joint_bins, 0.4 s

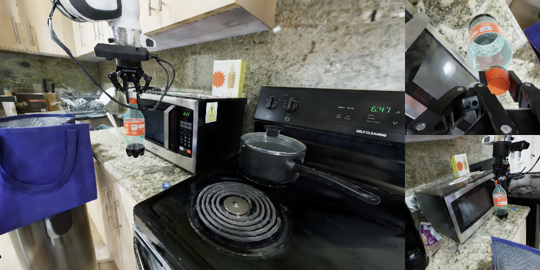R joints -3 -2 12 -112 12 120 -49, 583 126 270, 12 20 -97, -80 60 2, 30. Camera 325 -461 329, 70 65 -29, 69 -72 5

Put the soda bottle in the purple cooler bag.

140 113 140 140 130 104 137 1
